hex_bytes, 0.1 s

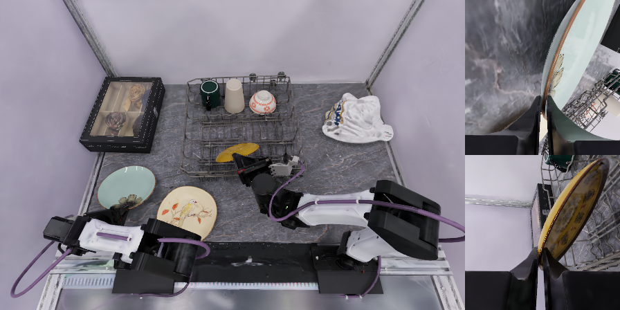R -2 672 375, -25 15 96, 24 97 -9, 5. L -375 787 249, -13 76 63, -12 -65 75, 5. Camera 853, -2 87 49, 100 3 0

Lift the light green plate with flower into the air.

8098237F380C82E83BFFF800800800800800800FFF
